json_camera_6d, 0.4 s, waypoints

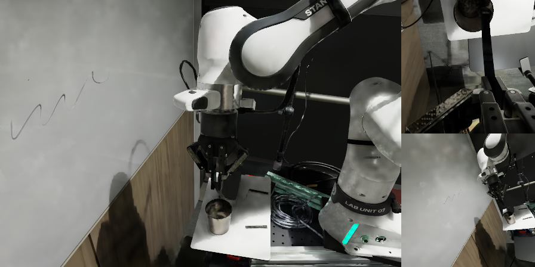R 35 107 607, -1 95 30, 95 10 -30, 11. Camera 683, 0 -84 -55
{"arm": {"position": [0.035, 0.107, 0.607], "rotation": [0.314, -0.281, 0.907, 0.949, 0.100, -0.298], "gripper": 0.011}}

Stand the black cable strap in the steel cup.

{"arm": {"position": [0.020, 0.108, 0.600], "rotation": [0.294, -0.229, 0.928, 0.955, 0.113, -0.274], "gripper": 0.000}}
